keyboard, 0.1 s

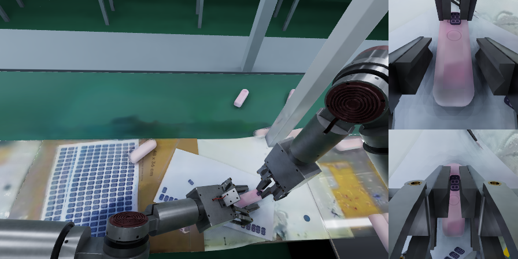R 223 507 172, 3 100 0, 38 -1 -93, 8. L 186 531 158, 76 57 30, 37 -1 -93, 43. Camera 549, 5 81 59, 100 -7 0

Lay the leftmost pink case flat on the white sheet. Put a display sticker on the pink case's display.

R> x3
